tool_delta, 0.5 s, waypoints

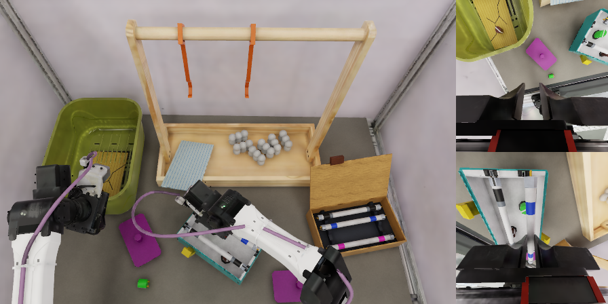R 0 913 284, -10 96 26, 57 -16 81, 15. L -329 799 262, 11 91 40, 97 0 -26, 34. Camera 1050, 1 86 50, 100 -1 0

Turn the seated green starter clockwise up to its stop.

R496491514502498498485 L500500500500500500499
